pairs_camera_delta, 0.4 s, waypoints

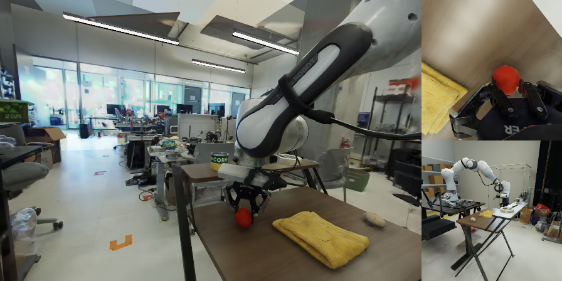R 101 232 512, -5 99 15, -93 -10 35, 43. Camera 329, 6 -99 -16

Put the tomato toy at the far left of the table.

position x=-3 y=-1 z=-1 rotation rx=+0.2 ry=+0.0 rz=+0.4 grip=-40
